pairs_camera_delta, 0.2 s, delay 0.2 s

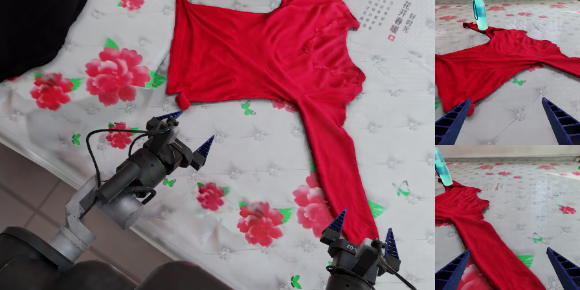R 334 171 1013, 40 -75 52, 91 40 -11, 103. L -53 -47 1102, 61 -59 53, 77 61 -20, 99. Camera 1185, 0 -30 -95

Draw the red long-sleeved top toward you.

L: position x=-33 y=-55 z=+45 rotation rx=-14.1 ry=-9.7 rz=-6.8 grip=-6
